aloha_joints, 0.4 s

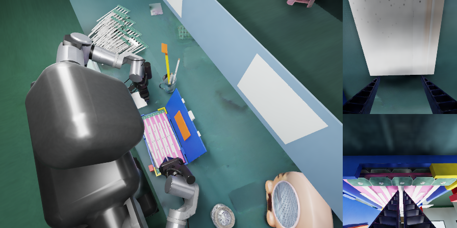R joints -7 -40 40 -119 -50 60 48, 198 -32 35, 5 53 -85, -100 9 0, 9. L joints -12 73 -36 -103 63 63 -114, 250 389 15, -5 1 -100, 10 99 1, 80. Camera 142 -192 969, 19 37 -91, 89 -46 0
[-0.208, 1.282, -0.627, -1.802, 1.106, 1.098, -1.989, 0.77, -0.119, -0.699, 0.697, -2.076, -0.865, 1.046, 0.833, 0.09]

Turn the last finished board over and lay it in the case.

[-0.196, 1.290, -0.629, -1.812, 1.115, 1.102, -1.981, 0.77, -0.119, -0.699, 0.697, -2.076, -0.865, 1.045, 0.833, 0.00]
